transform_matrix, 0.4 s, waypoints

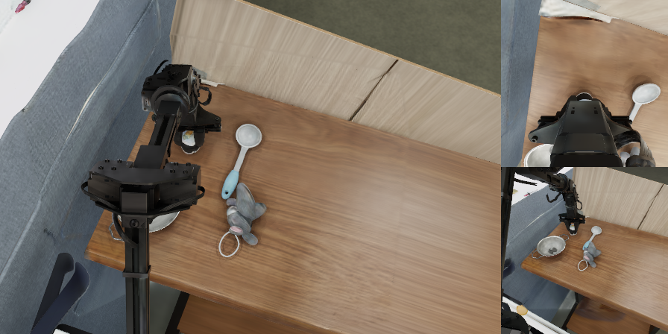R 414 121 25, -1 -1 -100, 28 -96 1, 23. Camera 4 -121 894, 41 14 -90, 33 -94 0
matrix: 0.959 0.283 -0.011 0.414 0.283 -0.959 -0.010 0.121 -0.013 0.006 -1.000 0.025; gripper: 0.023

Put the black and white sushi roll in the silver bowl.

matrix: 0.958 0.285 -0.013 0.411 0.285 -0.958 -0.010 0.121 -0.016 0.006 -1.000 0.037; gripper: 0.000
